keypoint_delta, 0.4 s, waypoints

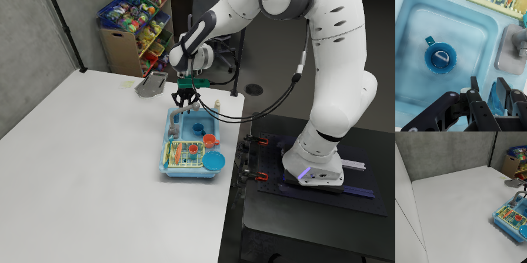R -60 737 755, -7 93 -35, -96 -17 -25, 29. Camera 908, 0 76 65, 100 0 0

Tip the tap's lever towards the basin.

R403515495565453440554484454
